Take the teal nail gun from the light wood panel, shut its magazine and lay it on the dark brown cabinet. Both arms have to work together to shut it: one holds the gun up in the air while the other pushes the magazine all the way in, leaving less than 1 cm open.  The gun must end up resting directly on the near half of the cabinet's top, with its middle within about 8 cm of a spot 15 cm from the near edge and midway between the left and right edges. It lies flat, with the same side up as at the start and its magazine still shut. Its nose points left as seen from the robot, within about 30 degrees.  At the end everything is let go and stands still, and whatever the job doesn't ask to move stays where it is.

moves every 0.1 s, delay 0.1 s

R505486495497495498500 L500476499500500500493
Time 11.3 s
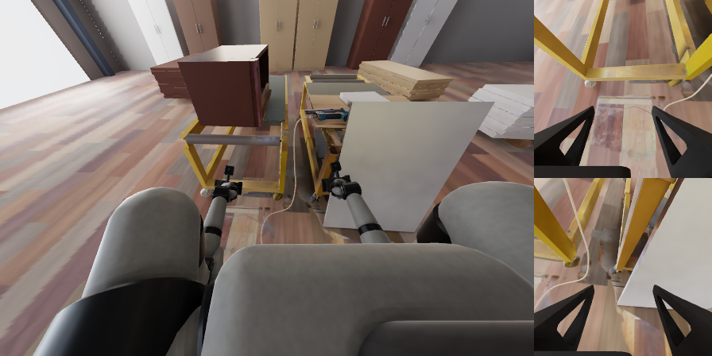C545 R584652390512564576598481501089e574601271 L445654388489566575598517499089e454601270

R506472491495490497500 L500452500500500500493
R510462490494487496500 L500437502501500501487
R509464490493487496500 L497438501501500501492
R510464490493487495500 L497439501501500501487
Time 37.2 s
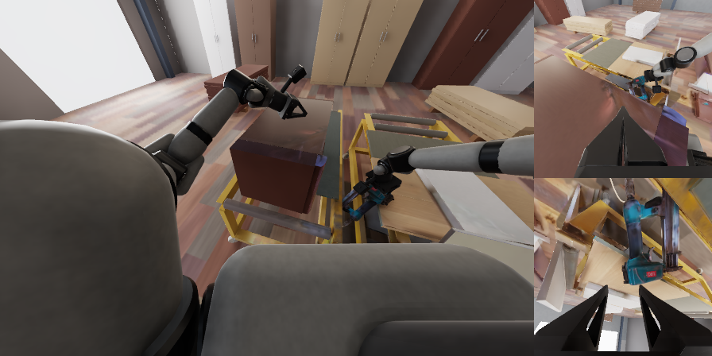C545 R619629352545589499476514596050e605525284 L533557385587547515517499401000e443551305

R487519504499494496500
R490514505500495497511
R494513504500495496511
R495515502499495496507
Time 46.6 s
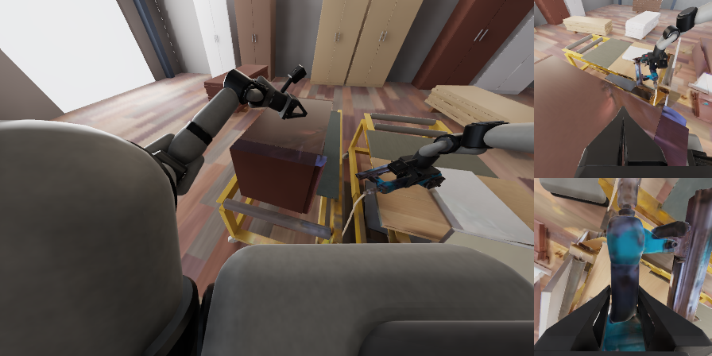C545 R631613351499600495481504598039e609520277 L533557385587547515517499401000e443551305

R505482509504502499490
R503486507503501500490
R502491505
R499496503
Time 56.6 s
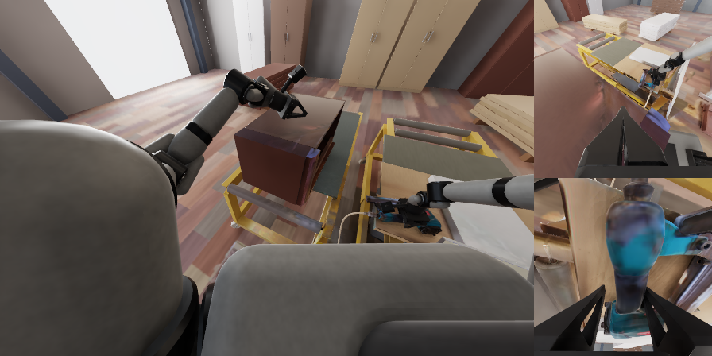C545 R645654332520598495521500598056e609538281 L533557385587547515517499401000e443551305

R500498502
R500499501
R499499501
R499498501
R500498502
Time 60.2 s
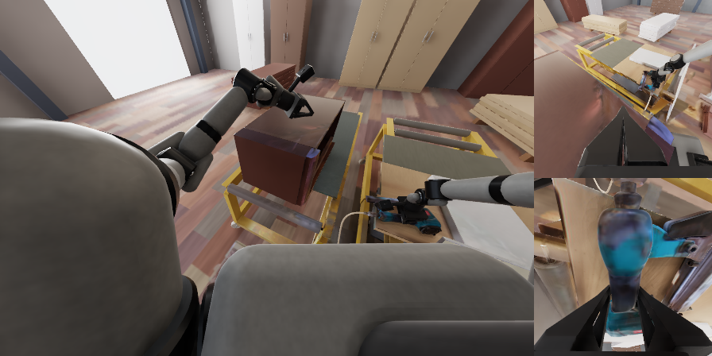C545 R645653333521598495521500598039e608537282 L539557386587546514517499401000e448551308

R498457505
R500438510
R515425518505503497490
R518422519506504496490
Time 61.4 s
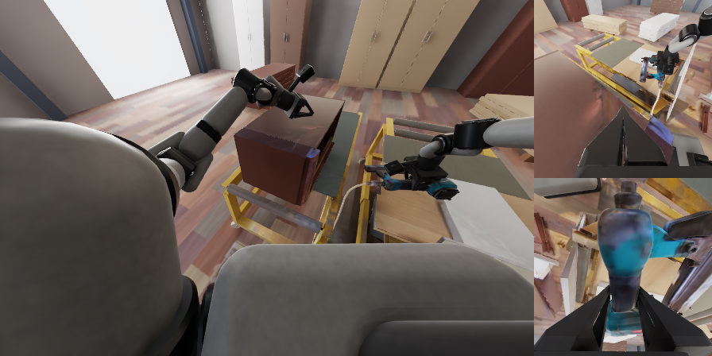C545 R627602343519598495507504600039e608508268 L539557386587547514517499401000e448551308

R473440528504493499490
R471438529505493499490
R469436530506493499490
R480451525507495499490
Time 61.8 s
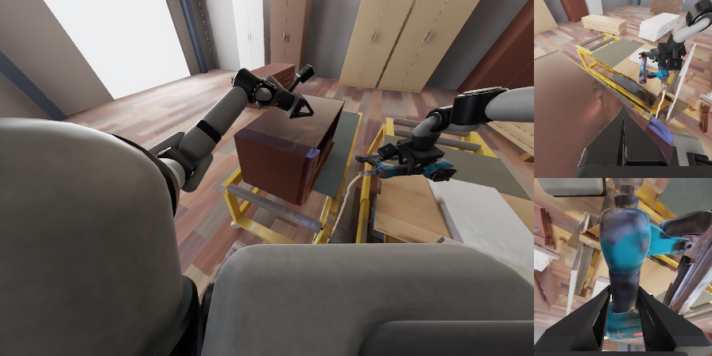C545 R617590348520598494499506600039e606504267 L539557386587547514517499401000e448551308

R492468518506498500490
R502481509504500500490
R504483506504501499490
R504482507504501499490
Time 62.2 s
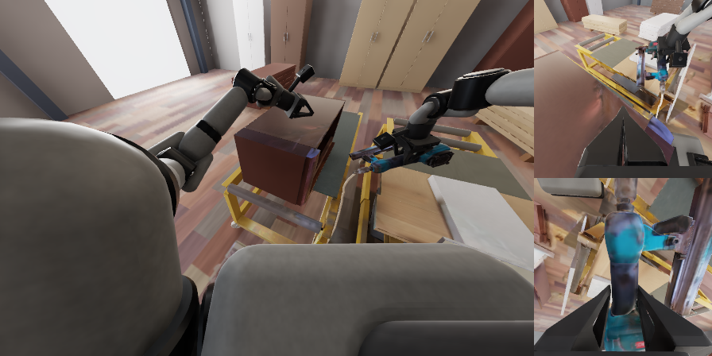C545 R612584351520598497494504600039e605502267 L539557386587547514517499401000e448551308

R503482507504501499490
R502484507504501499490
R502486507504501500490
R501490505
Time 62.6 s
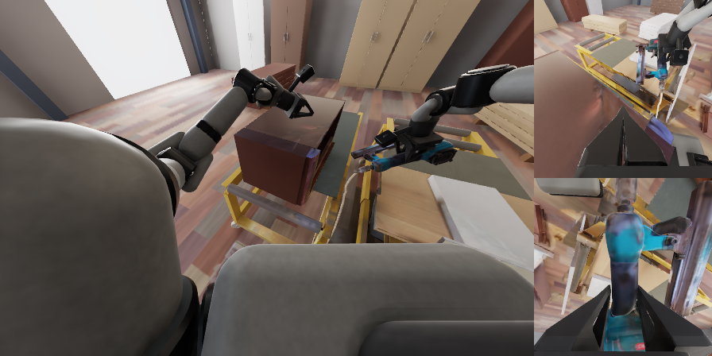C545 R613581352520598499495502600039e605501267 L539557386587547514517499401000e448551308

R500495503
R500498501
hold
hold
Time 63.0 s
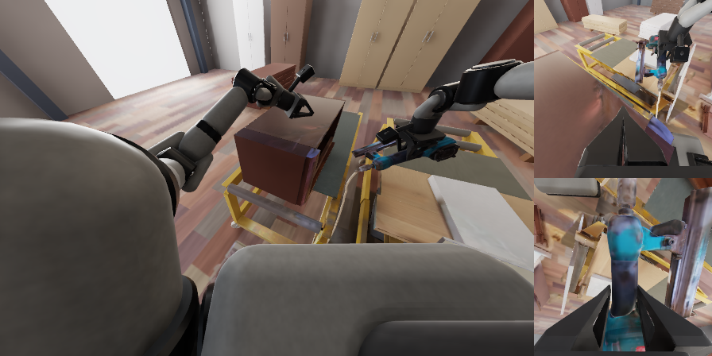C545 R613580353520598500496501600039e605501266 L539557386587547514517499401000e448551308

R506512497501501502490
R512525492501503505490
R516534486499504506490
R519539482497504506490
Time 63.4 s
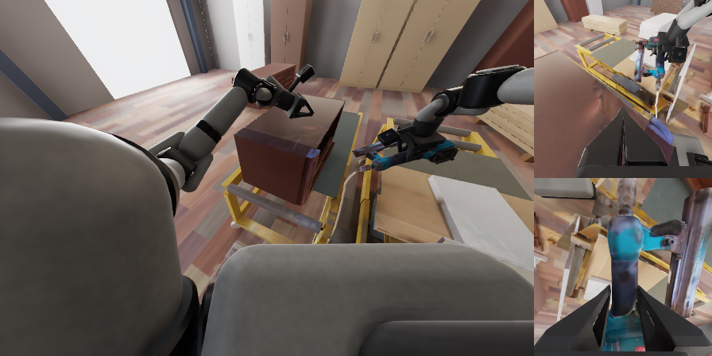C545 R616583353517599503498497600039e606502265 L539557386587547515517499401000e448551308

R517541483497504506490
R515541482497504507490
R514541482497503507490
R515540482498503507490
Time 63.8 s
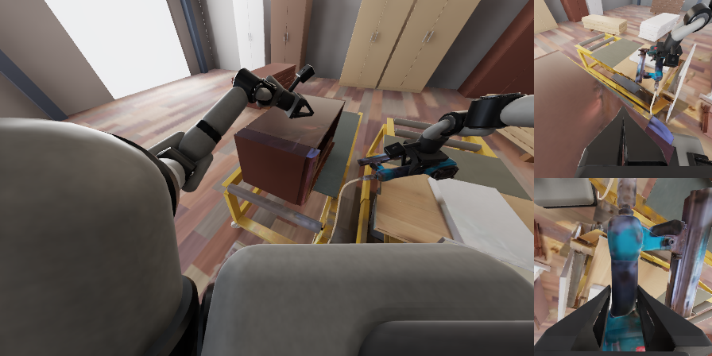C545 R623595349509600503504497600039e608506266 L539557386587547515517499401000e448551308

R515539482498504506490
R514540480497504506490
R513542480497503507490
R512541481497503507490
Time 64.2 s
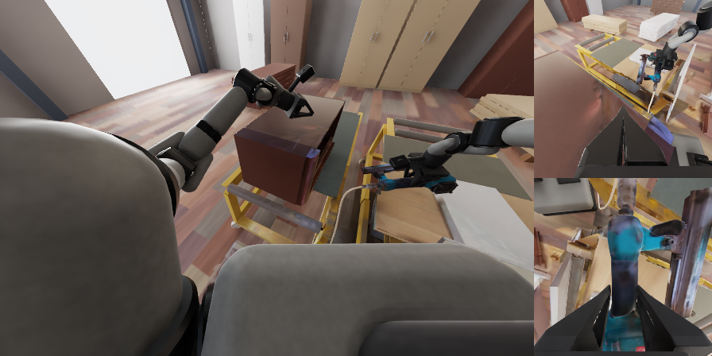C545 R630609345501600504509496600039e610512267 L539557386587547515517499401000e448551308

R513541479497504507490
R513541479497504507490
R511541480498503507490
R510542479497503508490
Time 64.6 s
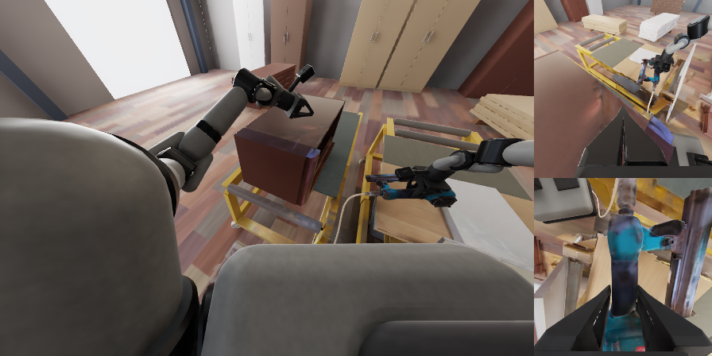C545 R636619341495600504514496599039e612518270 L539557386587547515517499401000e448551308

R509543479497503508490
R508541479497503507490
R506543479497502507490
R505544481497502506490
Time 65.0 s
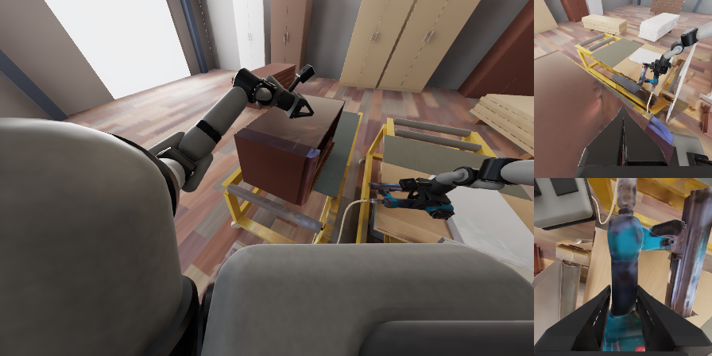C545 R642631337488599505519497598039e612528274 L539557386587547515517499401000e448551308

R502539483497501505490
R498536483496499503490
R496532485497499502490
R496528487498499502490
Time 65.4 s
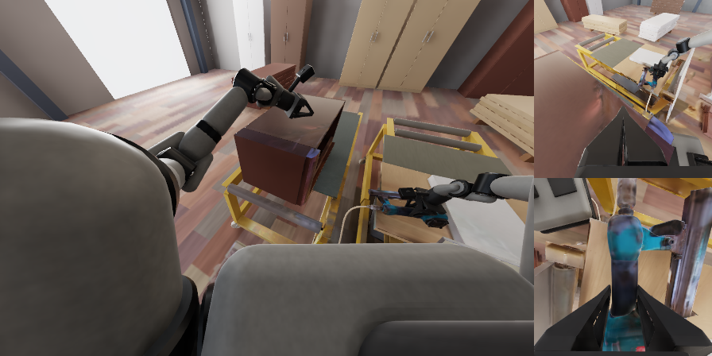C545 R645643335485599505521498598039e611538278 L539557386587547515517499401000e448551308

R496524487497499502490
R497518487497499501490
R497517487497499501490
R497516488497499502490
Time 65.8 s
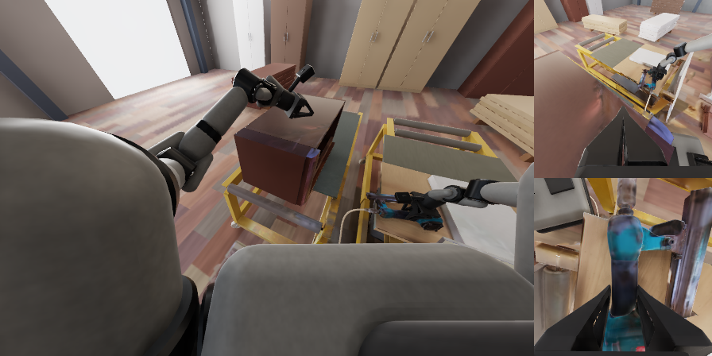C545 R645648335485599506521498598039e610543280 L539557386587547515517499401000e448551308

R496517487497499502490
R494517485496499502490
R494514485496499501519
R496510487497499501519
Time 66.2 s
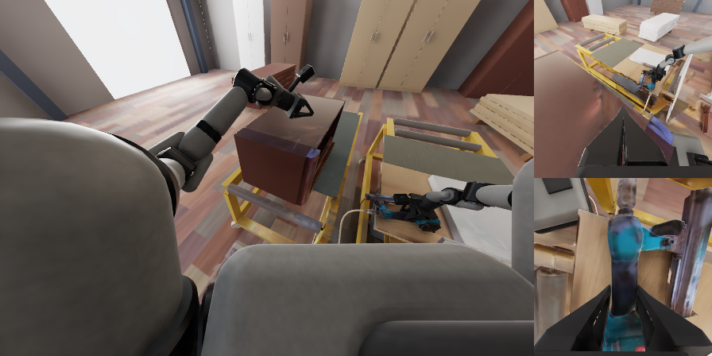C545 R645651335484599506521498598039e609545282 L539557386587547515517499401000e448551308

R497508488497499501517
R492514482495498502500
R491517479494498502500
R491517480494498502500
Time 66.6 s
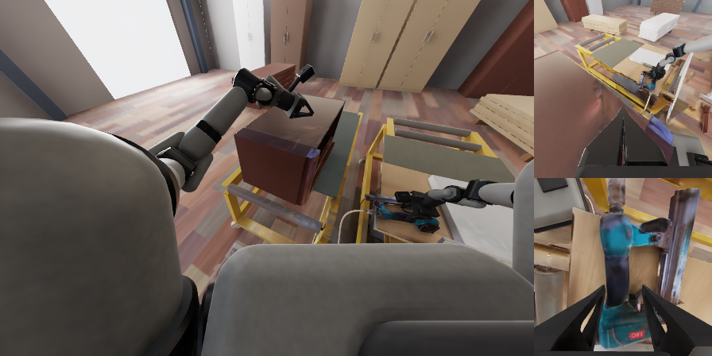C545 R646649337485599508522495597056e609545282 L539557386587547515517499401000e448551308

R492514484496498502500
R494510489495499495500
R497507494495500487500
R498501501496499483500
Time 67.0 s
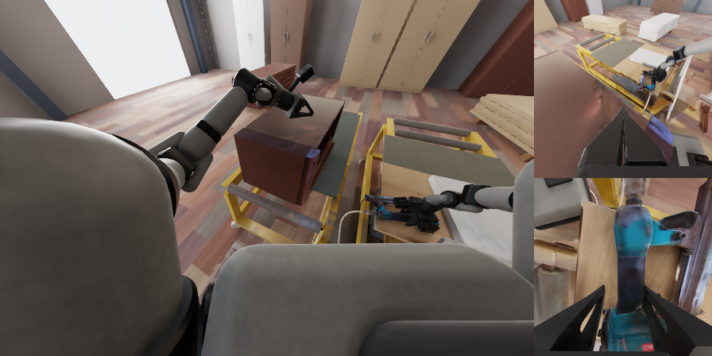C545 R646653333491600503521499598056e609544281 L539557386587547515517499401000e448551308

R498500503497499483500
R499500503497499483500
R500501502496499482500
R499500502498499490500
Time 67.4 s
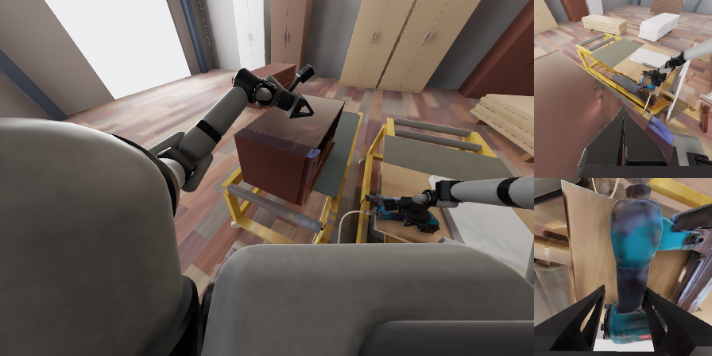C545 R646654332515599497522499598056e609539281 L539557386587547515517499401000e448551308

R497499502499499497500
hold
hold
hold
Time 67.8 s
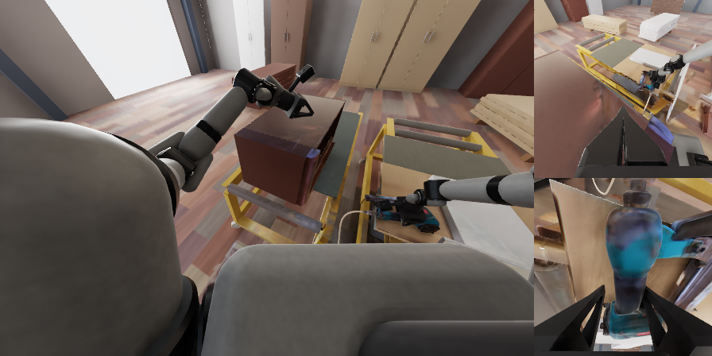C545 R645654333520598496521500598056e608539282 L539557386587547515517499401000e448551308

hold
R498500503
R497500506
R498500507500499500500
R498500506
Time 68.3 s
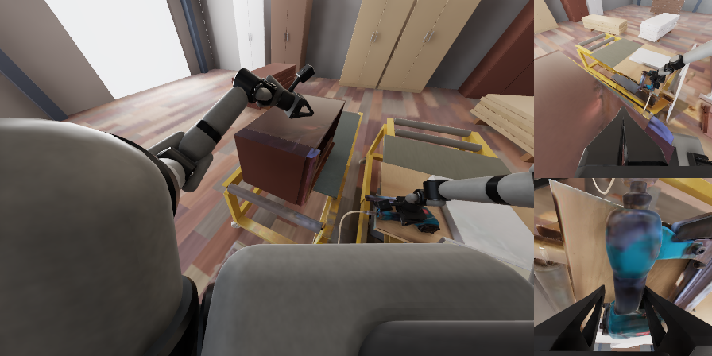C545 R644654334521598496520500598056e607539283 L539557386587547515517499401000e448551308

R500500503500500500460
R500500500500500500460
R500500500500500500460
R500500499500500500463
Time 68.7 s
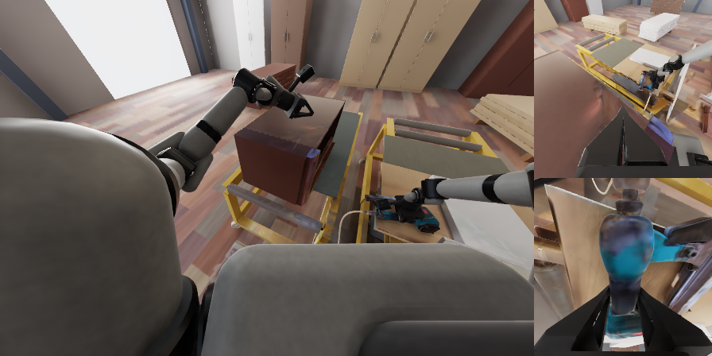C545 R644654335521598496520500598039e607539283 L539557386587547515517499401000e448551308

R500500499500500500463
R501500500500500500463
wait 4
R498478503
R496458506
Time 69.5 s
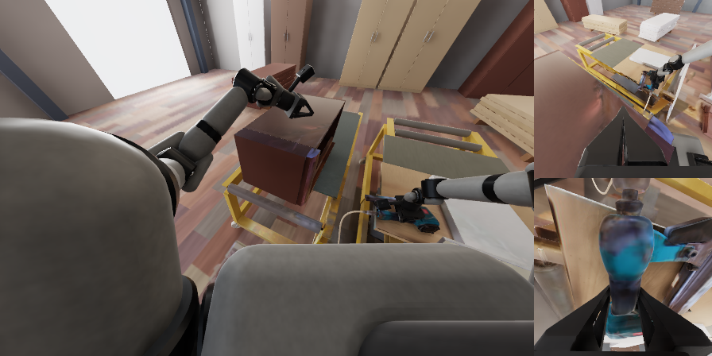C545 R643654334520598495518501598039e607536282 L539557386587547515517499401000e448551308

R493442514501500498490
R503433524505501493490
R500433525505498488490
R490441520503494485490
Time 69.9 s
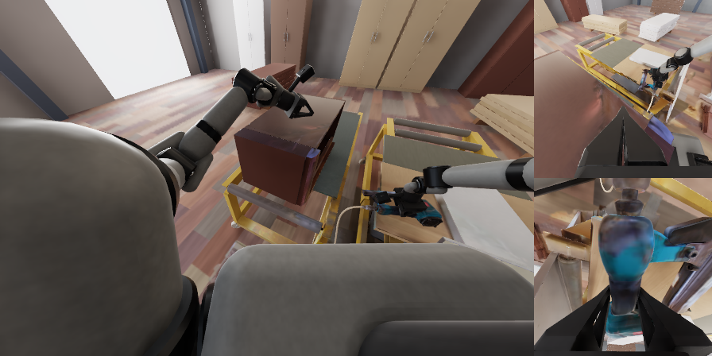C545 R637639336523597493516503599039e608527279 L539557386587547515517499401000e448551308

R479447519502491485490
R475447522502490485490
R477444526503491484490
R479442527504491483490
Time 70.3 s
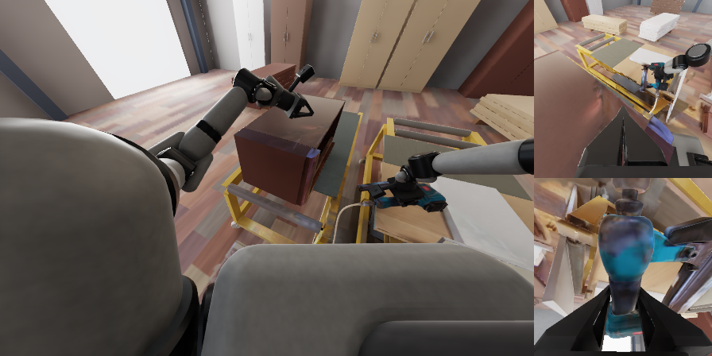C545 R627622339544590494502505600039e605515278 L539557386587547515517499401000e448551308

R489459521505495489490
R497476515505498496490
R506487508504501498490
R507487507504501498490
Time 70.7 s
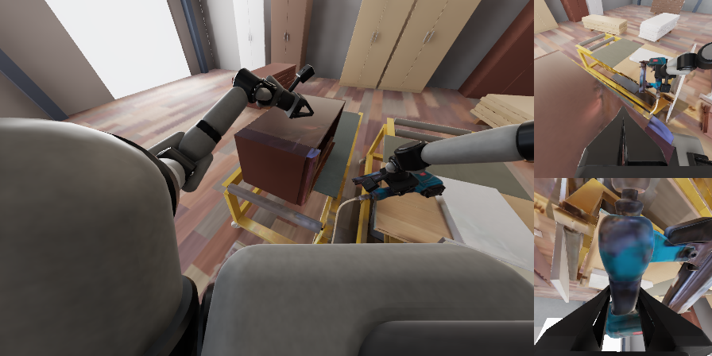C545 R622614342551586498497504600039e602511278 L539557386587547515517499401000e448551308

R505487509504501498490
R505487509504501498490
R504488509504501498490
R502491507
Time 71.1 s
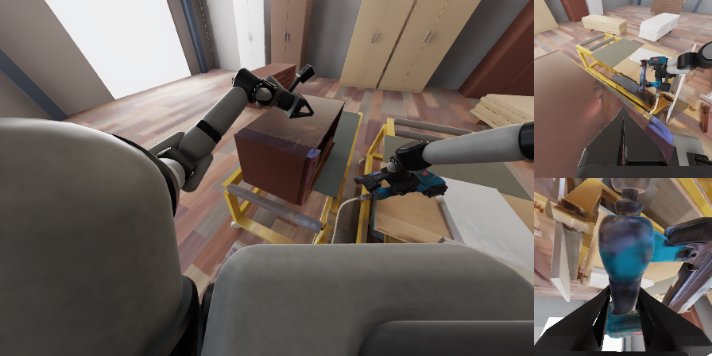C545 R624613343552585499498503600039e602510278 L539557386587547515517499401000e448551308

R501495504
R501498502
hold
hold
